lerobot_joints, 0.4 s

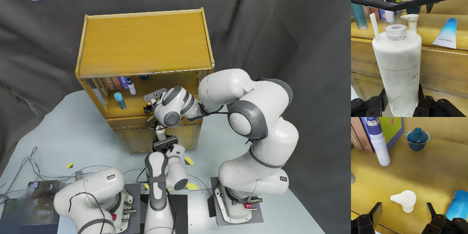R joints -13 15 50 -134 -117 159 120, 472 75 73, 67 26 -70, 36 -93 0, 72. L joints 21 -70 -120 -161 -17 168 -102, 313 47 -20, 87 23 -44, 26 -97 0, 47. Camera -138 -15 1081, 46 -2 -89, -8 -100 -2
{"right_j1.pos": -13.0, "right_j2.pos": 15.1, "right_j3.pos": 50.4, "right_j4.pos": -133.7, "right_j5.pos": -117.5, "right_j6.pos": 159.3, "right_j7.pos": 120.5, "right_grip.pos": 82, "left_j1.pos": 21.3, "left_j2.pos": -70.0, "left_j3.pos": -120.1, "left_j4.pos": -161.3, "left_j5.pos": -17.2, "left_j6.pos": 168.3, "left_j7.pos": -101.7, "left_grip.pos": 53}

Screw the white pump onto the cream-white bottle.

{"right_j1.pos": -10.7, "right_j2.pos": 23.3, "right_j3.pos": 48.4, "right_j4.pos": -129.3, "right_j5.pos": -120.3, "right_j6.pos": 155.1, "right_j7.pos": 119.0, "right_grip.pos": 78, "left_j1.pos": 21.3, "left_j2.pos": -70.0, "left_j3.pos": -120.1, "left_j4.pos": -161.3, "left_j5.pos": -17.2, "left_j6.pos": 168.3, "left_j7.pos": -101.7, "left_grip.pos": 8}
